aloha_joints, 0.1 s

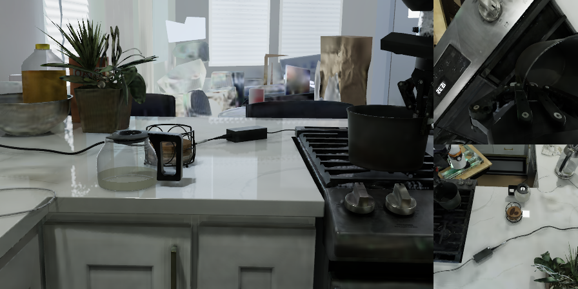R joints -13 -13 -24 -135 -1 129 56, 404 -291 116, 11 0 -99, 99 -2 11, 4. Camera -112 653 295, 75 -62 -21, -64 -77 1
[-0.219, -0.232, -0.420, -2.355, -0.026, 2.249, 0.976, 0.04]

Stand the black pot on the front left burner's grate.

[-0.219, -0.233, -0.420, -2.356, -0.026, 2.249, 0.976, 0.03]
